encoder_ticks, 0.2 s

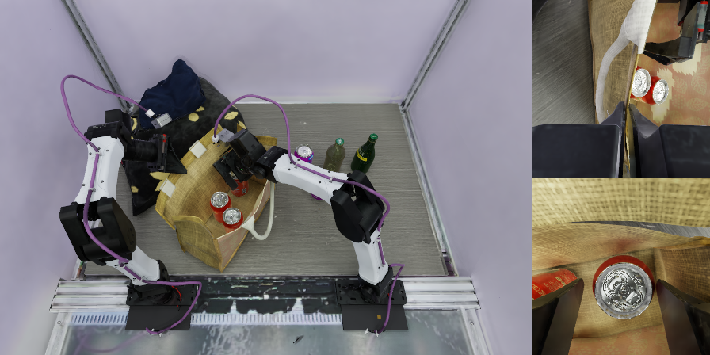R joints 49 117 94 -24 -1 0, 348 98 116, 45 53 -72, 76 -65 -1, 78. L joints 12 92 83 -70 52 25, 307 242 210, 27 -75 -60, -42 -66 63, 4. Camera -175 -2 971, 51 0 -86, 0 -100 0
2602,3374,3123,1774,2041,2046,78,2179,3097,2993,1247,2635,2338,4

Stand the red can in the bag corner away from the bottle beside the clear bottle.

2598,3378,3084,1823,2042,2040,78,2179,3097,2993,1247,2635,2338,0
